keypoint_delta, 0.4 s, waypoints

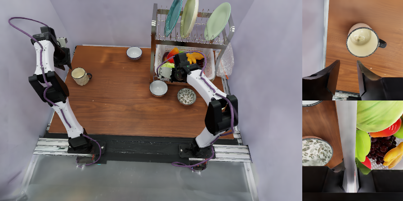R 204 759 551, 0 86 52, 8 -52 85, 12. L -485 751 608, -10 94 32, 98 4 18, 35. Camera 916, 2 89 46, 100 -2 0

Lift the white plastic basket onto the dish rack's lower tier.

R500501515495489518493500497 L500500500
